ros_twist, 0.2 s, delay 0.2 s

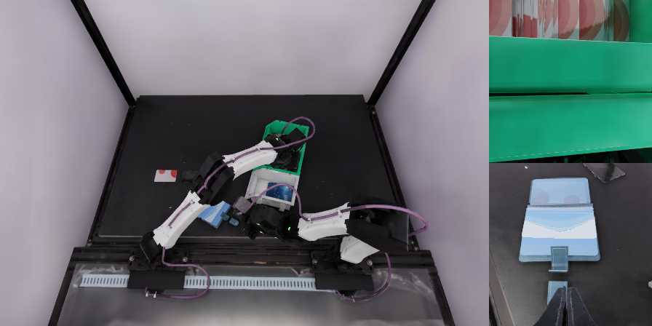R 138 39 72, 41 71 -58, 87 -50 0, 0. L 387 -147 25, 36 -24 -90, -25 -96 15, 52. Camera -182 -3 965, 51 3 -86, 2 -100 -2

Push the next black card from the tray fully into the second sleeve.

right_twist: {linear: {x: 0.000, y: 0.000, z: 0.000}, angular: {x: 0.00, y: 0.00, z: 0.00}}
right_gripper: {position: 0.000}
left_twist: {linear: {x: -0.005, y: 0.034, z: 0.064}, angular: {x: 0.07, y: -0.02, z: 0.03}}
left_gripper: {position: 0.048}
